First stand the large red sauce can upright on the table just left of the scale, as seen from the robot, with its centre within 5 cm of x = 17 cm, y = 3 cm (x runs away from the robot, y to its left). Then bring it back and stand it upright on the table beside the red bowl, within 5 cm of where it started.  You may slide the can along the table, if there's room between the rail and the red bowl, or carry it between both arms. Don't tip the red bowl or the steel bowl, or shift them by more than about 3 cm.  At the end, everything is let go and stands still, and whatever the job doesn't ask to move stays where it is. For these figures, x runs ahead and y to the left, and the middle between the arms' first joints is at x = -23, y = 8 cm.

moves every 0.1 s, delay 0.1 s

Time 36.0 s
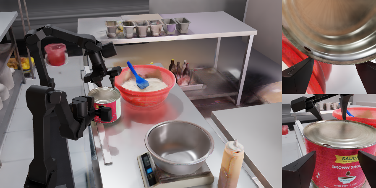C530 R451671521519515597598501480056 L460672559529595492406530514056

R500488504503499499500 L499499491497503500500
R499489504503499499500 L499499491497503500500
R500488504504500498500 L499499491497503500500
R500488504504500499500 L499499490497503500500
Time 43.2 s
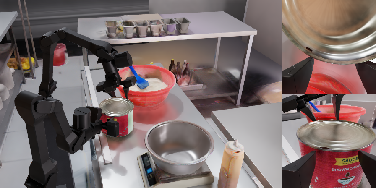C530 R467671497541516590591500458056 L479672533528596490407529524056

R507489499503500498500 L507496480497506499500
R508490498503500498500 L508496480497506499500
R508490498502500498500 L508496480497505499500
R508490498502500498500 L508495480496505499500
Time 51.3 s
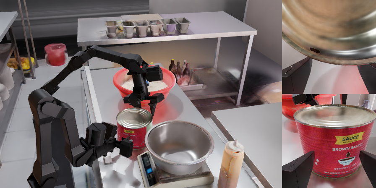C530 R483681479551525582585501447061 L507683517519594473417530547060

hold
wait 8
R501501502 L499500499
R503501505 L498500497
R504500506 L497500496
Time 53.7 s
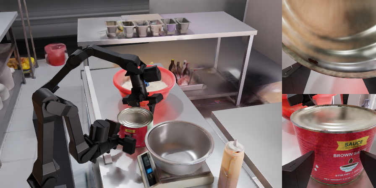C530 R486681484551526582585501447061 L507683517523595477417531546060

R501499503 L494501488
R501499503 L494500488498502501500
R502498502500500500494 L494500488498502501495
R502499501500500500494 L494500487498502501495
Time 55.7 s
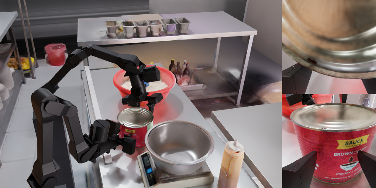C530 R486682484551527582585501447055 L507683517524595479416531545056

R501498502 L493500487498503502500
R501498502 L493500485498503501500
R501498502 L493501486497503501500
R501498502 L493501486497503502500
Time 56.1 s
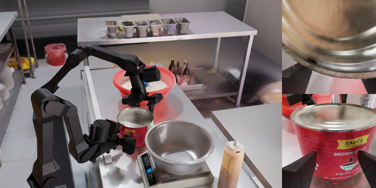C530 R486682484551527582585501447055 L507683517524595479416531545056

R501498502 L493501486498503502500
R501498502 L494500486498503501500
R502498502 L493500486498503502500
R501498502 L493501486497503502500
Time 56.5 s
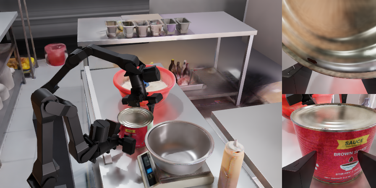C530 R486682484551527582585501447055 L507683517524595479416531545056

R501498502 L494500486497503501500
R501498502 L493501486498504502500
R501498502 L493501485498504502500
R501498502 L494500486497503501500
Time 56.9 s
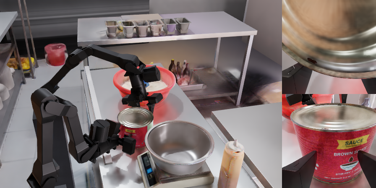C530 R486682484551527582585501447055 L507683517523595479416531545056

R501497502 L493501486497503502500
R501498502 L493500486498503502500
R502498502 L494500487498503501500
R501498502 L494501486497503501500
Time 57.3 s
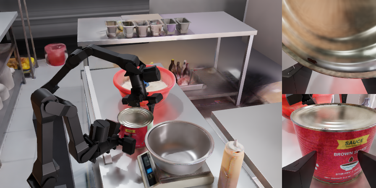C530 R486682484551527582585501447055 L507683517524595479416531545056

R501498502 L493500486497503501500
R501498502 L493500486498503502500
R502497502 L493501486498503502500
R501498502 L494500486497503502500
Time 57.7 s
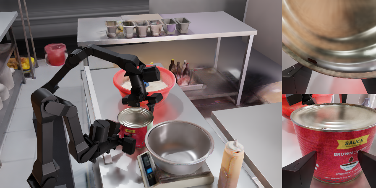C530 R486682484551527582585501447055 L507683517524595479416531545056

R501498502 L493500486497503502500
R502498502 L493500486498503501500
R501498502 L493501486498503501500
R501498502 L494501486497503502500
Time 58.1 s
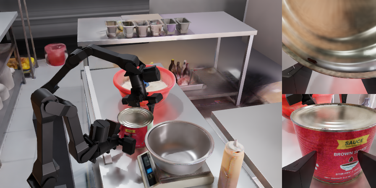C530 R486682484551527582585501447055 L507683517524595479416531544056

R501498502 L493501486497504502500
R501498502 L493501486498504502500
R502498502 L493501486498503501500
R501498502 L494500486497503501500
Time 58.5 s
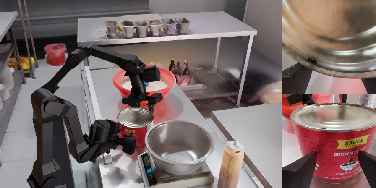C530 R486682484551527582585501447055 L507683517524595479416531545056

R501498502 L493501487497503502500
R501499502 L494500486498503502500
R502497502 L493500486498503502500
R501498502 L493501486498503502500
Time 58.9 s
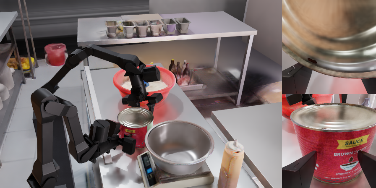C530 R486682484551527582585501447055 L507683517524595479416531545056

R501498502 L493501486497503501500
R501498502 L493500486497503501500
R502497502 L493501486498503502500
R501498502 L494501487498503502500
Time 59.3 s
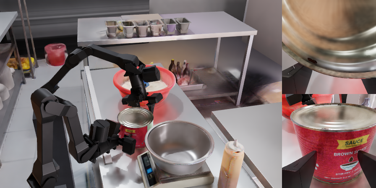C530 R486682484551527582585501447055 L507683517524595479416531545056

R501498502 L493500486498503502500
R502497502 L493501485497504502500
R502497502 L494501486497503501500
R502496503 L494500486498503501500
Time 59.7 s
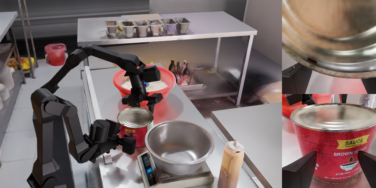C530 R486682484551527582585501447055 L507683517524595479416531545056

R503493504502500498500 L493499486498503501500
R503491504503500497500 L494497485497503501500
R503490504503500497500 L494497485497503501500
R504488505503500497500 L495495485497503500500
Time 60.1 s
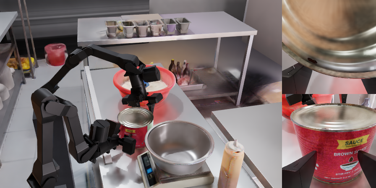C530 R486682484551527582585501447055 L507682517524595479416531545056

R505486505503499497500 L495494485497504500500
R504485505503499497500 L494493485497504501500
R505483504503500496500 L495489485497503500500
R504481504503500496500 L495488485497503500500
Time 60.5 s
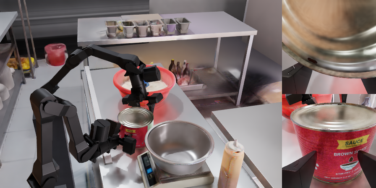C530 R486681484551527582585501447055 L507682517523595479416531545056

R503481505503500497500 L494488485497503500500
R502481505503499497500 L493488487497503500500
R500481506503499496500 L490489488497502500500
R498481507503498497500 L488488490497502500500
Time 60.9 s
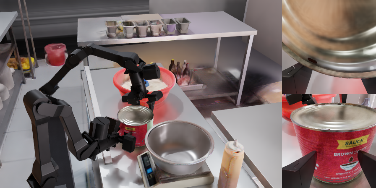C530 R485678484551527582585501447055 L506679517524595479416531545056

R497481508503498497500 L486489491497501500500
R499484507503499497500 L489492490497502500500
R500485507503499497500 L490492490497502500500
R498484508503498496500 L488492490496502501500
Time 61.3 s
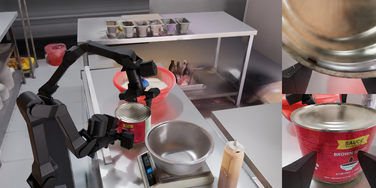C530 R483676485549527583586501449055 L503677519525595480415531543056

R497484508503498496500 L488492491496502500500
R498485507503498497500 L488493491497502500500
R498486507504498497500 L489494490497502500500
R499486506504499497500 L489494490497502500500
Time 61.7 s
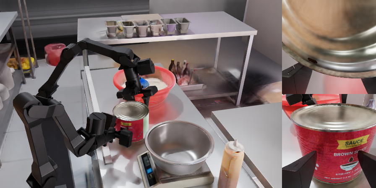C530 R481675486548526584587500451055 L501676520525595479415531541056

R499487506503499497500 L490494489497502500500
R501488506503499497500 L492495489497502500500
R501488506503499497500 L493496489497502500500
R501488506503500497500 L492495489497502500500
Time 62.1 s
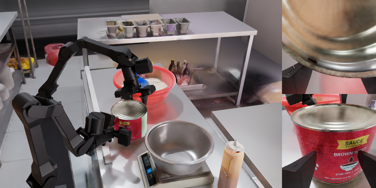C530 R480675487546526585588501452055 L499676522525595480414531540056

R500487506503499497500 L492495489497503500500
R500487506503499497500 L492495489497502501500
R500488506503499497500 L491495489497502501500
R500488506503499497500 L492495489497502500500
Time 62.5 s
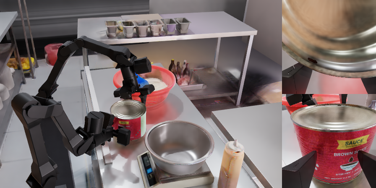C530 R479674488546526585588500453055 L497675522525595480413531539056

R500488506503499497500 L492496490497502500500
R500489506503499498500 L492496489497503500500
R499489506503499498500 L491496489497503500500
R500488506504499497500 L492495489497502500500
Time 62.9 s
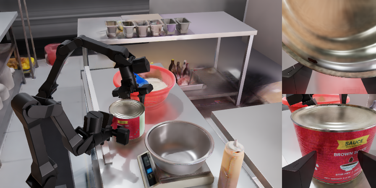C530 R477675489544526586589501454055 L496675524525595481413531538056

R501488506504499497500 L493495488497502500500
R502488505503500497500 L494495488497503500500
R501489505503500497500 L493496488497503500500
R502488505503499497500 L494496488497503500500
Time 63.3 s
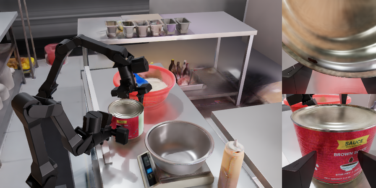C530 R477674489544525586589501454055 L495675524525595481413531538056

R503489504503500497500 L495495487497503500500
R503487504503500497500 L496495487496503500500
R502488504503500498500 L496495487496503500500
R503488504503500498500 L496496487497503500500
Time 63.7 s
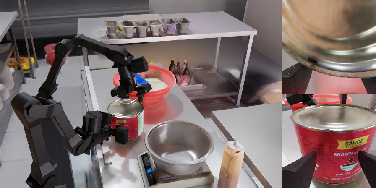C530 R476674489544525586589500454055 L494675524525595481413531538056

R503488505503500497500 L496496487497503500500
R503488504503500497500 L496496487497503500500
R503488504503500497500 L496495487497503500500
R503489504503500497500 L496496487497503500500
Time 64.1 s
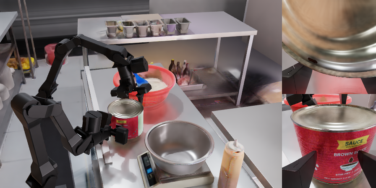C530 R476674489544526586589500454055 L494675524525595481413531538056

R503488504503499497500 L496495487497503500500
R503488504503499498500 L496495487497503500500
R504488504504500498500 L496495487497503500500
R504488504503500497500 L496495487497503500500
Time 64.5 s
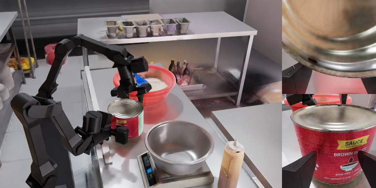C530 R477674489544526586589500454055 L495675524525595481413531538056

R503488504503500497500 L496495487497503500500
R503488505503500497500 L496496487497503500500
R503488504503500497500 L496496487497503500500
R503488504503500497500 L496496487497503500500
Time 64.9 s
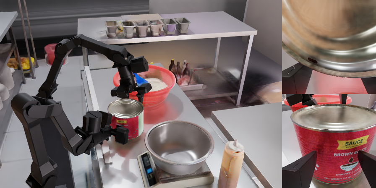C530 R477674489544525586589500454055 L495675524526595481413531538056

R503488505503500497500 L496496487497503500500
R502489504503500498500 L495496487497503500500
R502489504503499498500 L495496488497503500500
R501488506503499497500 L493496489497502500500
R500488507504499497500 L491496490497502500500
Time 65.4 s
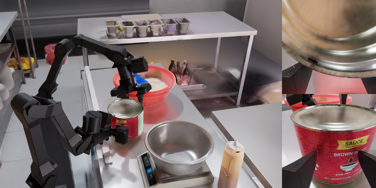C530 R476674490544526586589501455055 L494675524525595481413531537056

R497488509504498497500 L488496492497502500500
R494489509503498497500 L485496494497501500500
R492488510504498497500 L483497496496500500500
R493487510504498498500 L483497496497501500500
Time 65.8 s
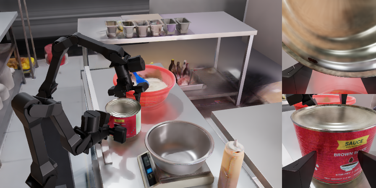C530 R473674492542525588590500457055 L490675527526595482412531535056

R494489510504498498500 L486497495497501500500
R495488510504498497500 L486497494497501500500
R494489510504498497500 L485496496497500500500
R494489511504498498500 L486496496497501500500
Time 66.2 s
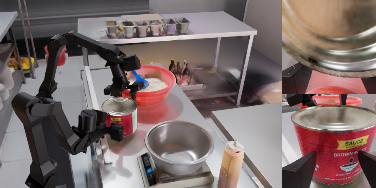C530 R469674494539524589592500460055 L485675530527595483411531533056

R494488511504498498500 L486497497497501501500
R494488511504498498500 L485498497497501501500
R494488511504498498500 L486497497497500500500
R494488512504498498500 L487496497496500499500
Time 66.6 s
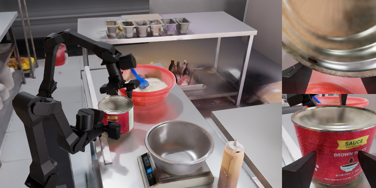C530 R466674497536523590593501463055 L481675533527595483410531530056

R495489513504497498500 L486496498497500500500
R495488513504497497500 L488496498497500500500
R495488512504498498500 L487496497497500500500
R494488512504498498500 L487497498496501500500
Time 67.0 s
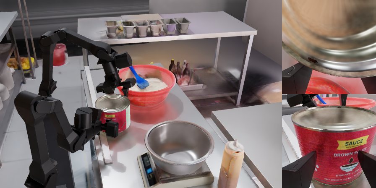C530 R463674500533522592594501466055 L476675536528595485409531527056

R494488512504498498500 L488497499497501500500
R495487513504498498500 L488497499497500499500
R495488514504497498500 L488497499497500499500
R496488513504498498500 L489497499497500500500
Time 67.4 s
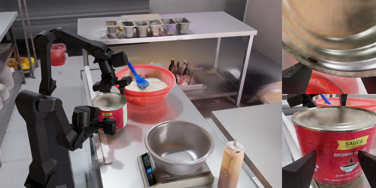C530 R460674503530522593595500469055 L472675540528595485408531524056

R496489513504498498500 L489497500497500500500
R495488514505497498500 L489497501497500499500
R496489514505497498500 L489497500496500500500
R496489514504497498500 L490497501496500500500
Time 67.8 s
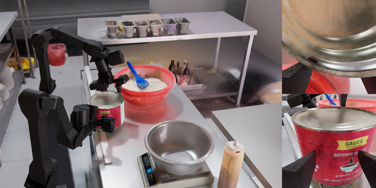C530 R457674507527521594596500472055 L468675544529595486407531520056

R496488515504497499500 L490497502497500500500
R496488514504498499500 L490497501497500499500
R497488514504498498500 L490497501497500499500
R497488515504497498500 L491497502497500499500
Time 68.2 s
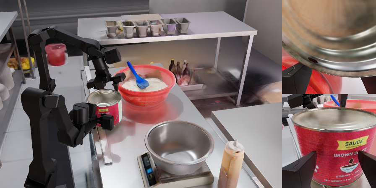C530 R455674511524520595597500476055 L464675548529595487406531517056

R498488515505498498500 L491498501497500500500
R496488515505497499500 L491498502497500500500
R497488516505497499500 L492497503497500499500
R497488515504498499500 L492498502497500499500
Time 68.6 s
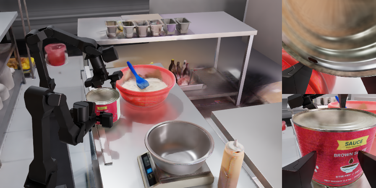C530 R453674515520519596598500480055 L461675553530595488406531513056

R497488515504498499500 L492498502497500500500
R498487516504498498500 L492497503497500500500
R498488516504498498500 L493498502497500499500
R497487516505499499500 L494498502497501499500
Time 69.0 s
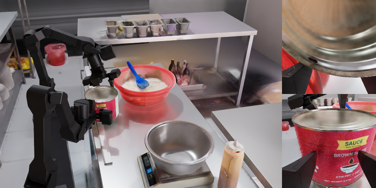C530 R451674519517518597598500482055 L458675558531595490406532511056

R497487517505499499500 L494498504497501500500
R498487516505499499500 L494498502496501500500
R498487516504499499500 L495498503497501499500
R498487517504499499500 L495498504497501499500
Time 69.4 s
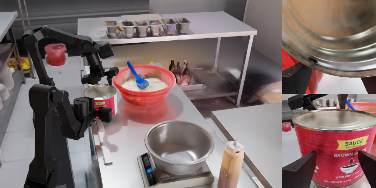C530 R450674524516517597599501484055 L456675562531595490405531509056

R498487516504499499500 L495498502497502499500
R497487516505500499500 L496498503497502499500
R498488517505500499500 L496498504497502500500
R498487516505500499500 L497498502496503500500
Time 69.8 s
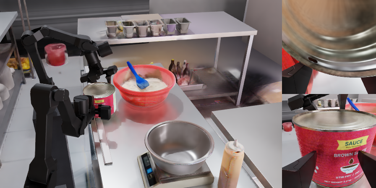C530 R448674529515517597599501485055 L454675568531595490405531508056

R498486516504500499500 L497499503497502500500
R497486517504501499500 L497499505497502499500
R498487516504501499500 L497499503497502499500
R499487516505501499500 L497499503497503500500
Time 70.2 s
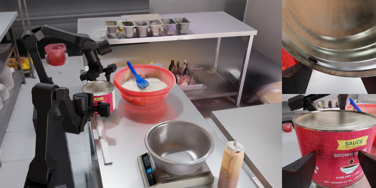C530 R447674534516516597599500484055 L453675572531595490406532508056

R498487517505500499500 L497499504497503500500
R499487516504501500500 L497498503496503500500
R499486515504501500500 L498498501496502499500
R499486514505501499500 L497499502497502499500
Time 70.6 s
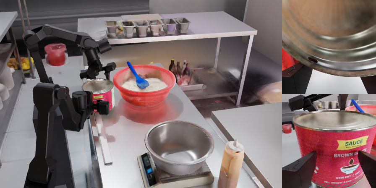C530 R446674538516516597599500484055 L452675577530595489405531509056

R498486514505501499500 L497499502497502500500
R499486512504501499500 L499499499497503500500
R500487511504501499500 L499499499497502499500
R500487511504501499500 L498499499497502499500
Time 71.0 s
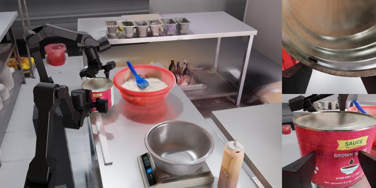C530 R444674542517515597599500483055 L451675580530595489405531510056

R499486511504500500500 L498499499497502500500
R500486510504501500500 L499499498497502500500
R500487509504501500500 L499500497497502500500
R500487508504501499500 L499499496497502500500
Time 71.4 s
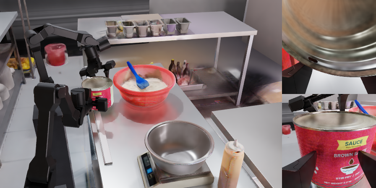C530 R443674545517515597598500482055 L450675583530595488406531510056

R501486508505500499500 L499498495497502499500
R501486508504500499500 L499499496497502499500
R501486508504501500500 L499499496497503500500
R501486508504501500500 L500499496497502500500
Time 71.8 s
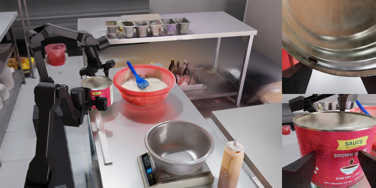C530 R443674546517515597598500482055 L450675585530595488406531510056

R501486508504501499500 L499499496497502500500
R501486509504501499500 L499500496497502500500
R501487507504500500500 L500499495497502499500
R501487507504500500500 L500499495497502499500
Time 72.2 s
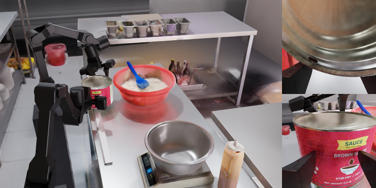C530 R443674548518515597598500482055 L450675586530595488406531511056

R501486507504501499500 L499499495497502500500
R500486508505501499500 L499499496497502500500
R500486508505501500500 L499499496497502500500
R501486506504501500500 L499500494497502500500
